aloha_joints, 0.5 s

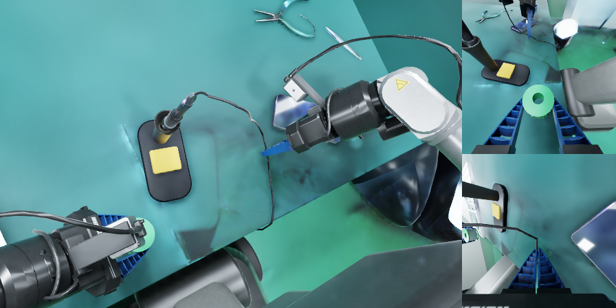R joints 5 -53 9 -103 95 -69 87, 224 -225 26, 2 61 -79, 11 -79 -60, 3. L joints -40 75 -80 -120 -60 -22 -9, 187 80 81, -6 -77 -63, -100 0 9, 48. Camera 208 110 726, 6 -35 -94, -41 -86 29
[-0.702, 1.307, -1.403, -2.086, -1.046, -0.385, -0.164, 0.48, 0.091, -0.925, 0.156, -1.794, 1.656, -1.213, 1.523, 0.03]

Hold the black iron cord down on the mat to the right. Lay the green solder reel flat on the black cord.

[-0.575, 1.282, -1.287, -2.040, -0.939, -0.451, 0.048, 0.05, 0.049, -0.954, 0.200, -1.760, 1.645, -1.195, 1.576, 0.00]
